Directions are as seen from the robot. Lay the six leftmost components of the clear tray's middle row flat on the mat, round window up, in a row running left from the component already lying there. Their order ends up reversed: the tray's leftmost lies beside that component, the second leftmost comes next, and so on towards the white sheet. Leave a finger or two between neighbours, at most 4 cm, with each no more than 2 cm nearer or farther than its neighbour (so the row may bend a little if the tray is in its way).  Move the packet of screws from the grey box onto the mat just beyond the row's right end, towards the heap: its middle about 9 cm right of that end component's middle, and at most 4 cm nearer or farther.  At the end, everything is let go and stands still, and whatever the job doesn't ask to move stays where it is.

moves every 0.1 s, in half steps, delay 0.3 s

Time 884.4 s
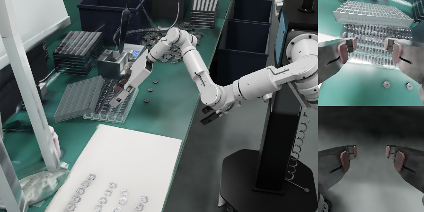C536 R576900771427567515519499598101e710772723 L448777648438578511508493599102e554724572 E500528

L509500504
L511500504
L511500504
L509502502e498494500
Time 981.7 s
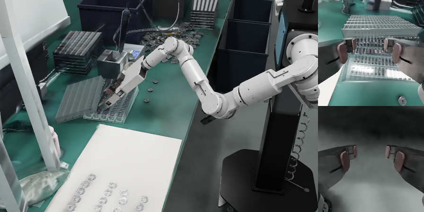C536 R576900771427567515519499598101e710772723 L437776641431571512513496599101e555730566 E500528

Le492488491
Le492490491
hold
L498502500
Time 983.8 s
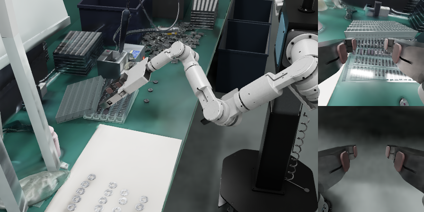C536 R576900771427567515520499598101e710772723 L436771641422561513512496599101e558737561 E500528

Le508508509
L501498504
L501504504
L501502504
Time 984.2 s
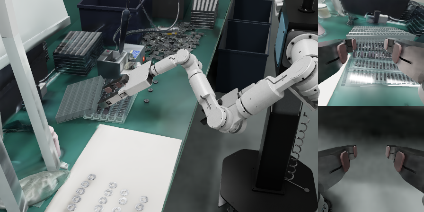C536 R576900771427567515519499598101e710772723 L436771640419557513513495599101e561742558 E500528

hold
hold
hold
L502496487499500506477
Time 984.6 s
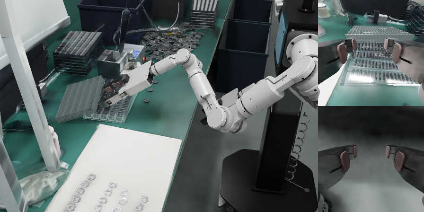C536 R576900771427567515519499598101e710772723 L437772641419557514513495599101e561743557 E500528

L502492477500500510477
L503496473500502510500
L503496473500502510500e533544479
L503496473500500510500e538546488
L506504487
L504502487498502513486
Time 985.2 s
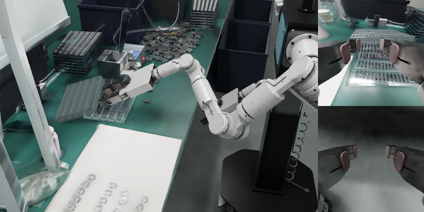C536 R576900771427567515520499598101e710772723 L437770635414549514515497599078e564749552 E500528

L502500481498502521486
L505508483497502515500e543544481
L505514485496502513488e547542489
L505512487501500514489
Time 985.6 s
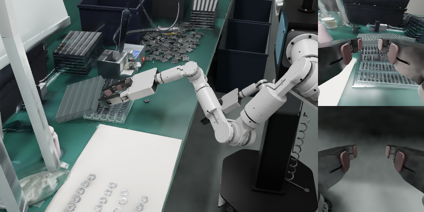C536 R577900771427567515520499598101e710772723 L437769633410541515516499599061e570755549 E500528

L503512485498500513500
L504508487498502511500
L504508487498502513489e536526485
L502510487498502513488e539526490
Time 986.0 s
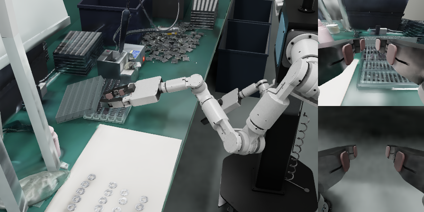C536 R577900771427567515520499598101e710772723 L438769630406531516517501599048e578763544 E500528

L504514489500500508500
L502508491498500509500
L503504493498502511500
L501506494499500506505
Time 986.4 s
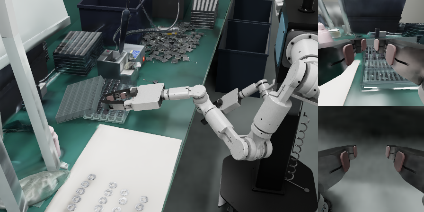C536 R577900771427567515520499598101e710772723 L438770628404522517518503598031e584767540 E500528

L501508496e513508504
L502506498500500500496
L502506498500500500495
L502504498
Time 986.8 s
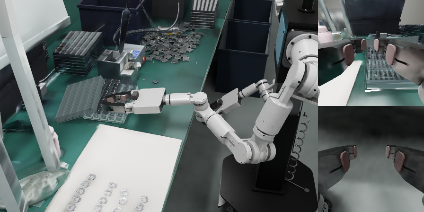C536 R576900771427567515520499598101e710772723 L438771627403518517518505598037e587769538 E500528

L502504500
L502506500500500500505
L502506500
L504506499
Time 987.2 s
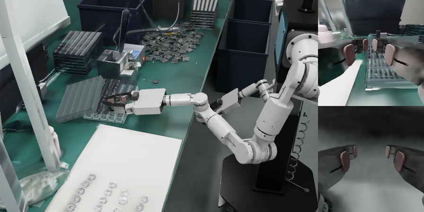C536 R576900771427567515520499598101e710772723 L439772627403518517518505598030e588769539 E500528

L502504498
L502504498
L502504500e511506504
L502504500500500500505e511506504
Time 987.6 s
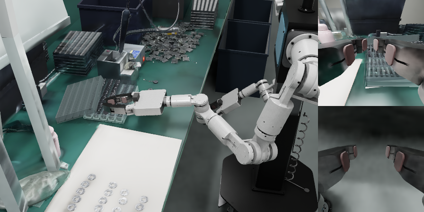C536 R576900771427567515520499598101e710772723 L439774626403518517518505598026e589770539 E500528

L502504498500500498505
hold
hold
hold
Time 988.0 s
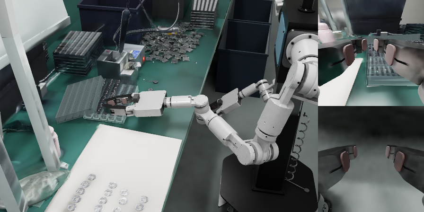C536 R576900771427567515520499598101e710772723 L439775626403518517518505598032e590770539 E500528

hold
L500500500500500500505
hold
hold
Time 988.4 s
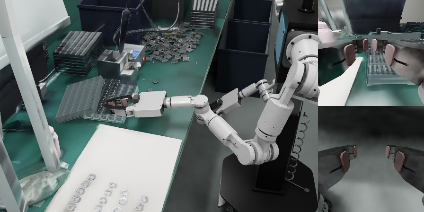C536 R576900771427567515520499598101e710772723 L440775626403519517518505598031e590770539 E500528

hold
hold
L500498502500500500505
hold
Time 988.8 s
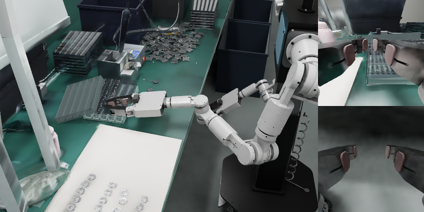C536 R576900771427567515520499598101e710772723 L440775626403519517518505598024e590770539 E500528

hold
hold
hold
hold
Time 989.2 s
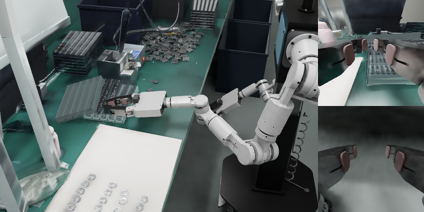C536 R576900771427567515520499598101e710772723 L439775626403519517518505598029e590770539 E500528

L500500500500500500505
hold
hold
hold
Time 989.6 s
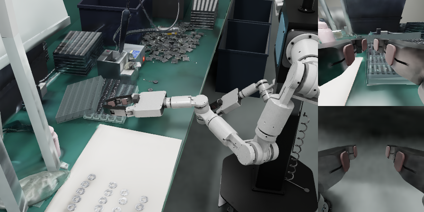C536 R576900771427567515520499598101e710772723 L439775626403519517518505598032e590770539 E500528

hold
L500500500500500500505
hold
hold
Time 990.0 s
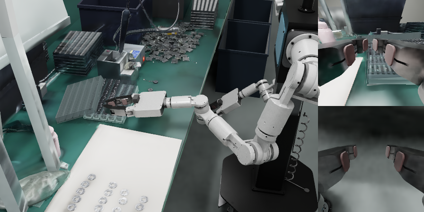C536 R576900771427567515520499598101e710772723 L439775626403519517518505598032e590770539 E500528

hold
hold
L500500500500500500505
hold
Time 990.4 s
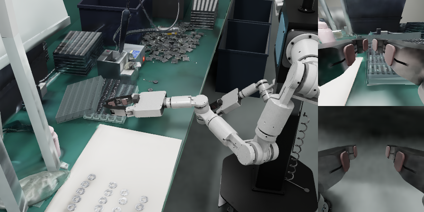C536 R576900771427567515520499598101e710772723 L439775626403519517518505598029e590770539 E500528

hold
hold
hold
L500500500500500500505
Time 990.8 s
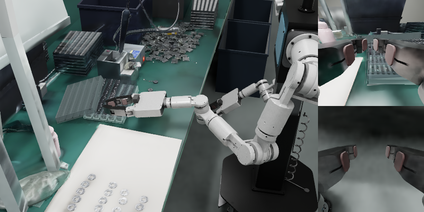C536 R576900771427567515520499598101e710772723 L439775626403519517518505598025e590770539 E500528

hold
hold
hold
hold
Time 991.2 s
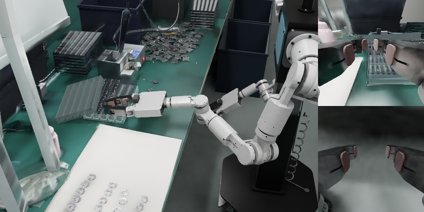C536 R576900771427567515520499598101e710772723 L439775626403519517518505598031e590770539 E500528

L500498500500500500505
L500500500500500500505
hold
hold
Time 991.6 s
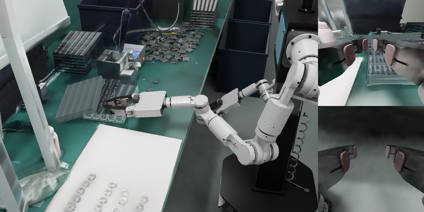C536 R576900771427567515520499598101e710772723 L439775626403519517518505598032e590770539 E500528

hold
hold
L500498500500500500505
hold
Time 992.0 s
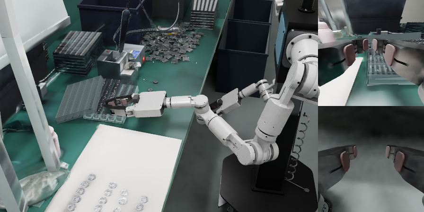C536 R576900771427567515520499598101e710772723 L439775625403519517518505598026e590770539 E500528

hold
hold
hold
L500500500500500500505
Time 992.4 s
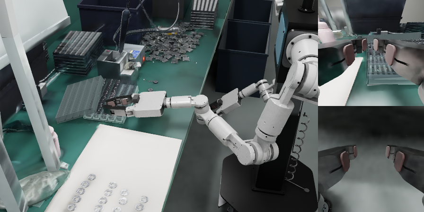C536 R576900771427567515520499598101e710772723 L439775625403519517518505598025e590770539 E500528

L500500500500500500505
hold
hold
hold
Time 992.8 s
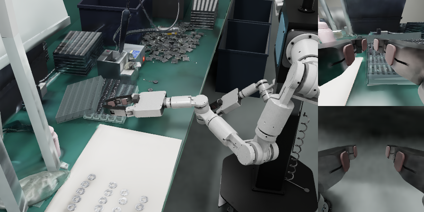C536 R576900771427567515520499598101e710772723 L439775625403519517518505598032e590770539 E500528

L500500500500500500505
hold
hold
L500502500
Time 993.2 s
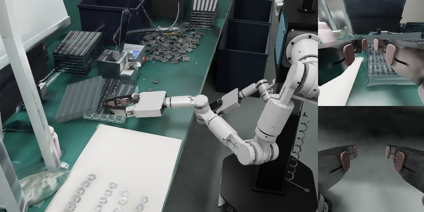C536 R576900771427567515520499598101e710772723 L439775625403519517518505598032e590770539 E500528

L500502502
hold
L498502500
L498506500
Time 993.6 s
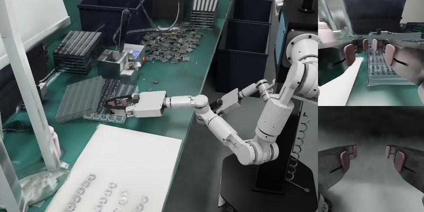C536 R576900771427567515520499598101e710772723 L439775626403519517518505598029e590770539 E500528

L500504500
L500504500
L500506500
L500504500
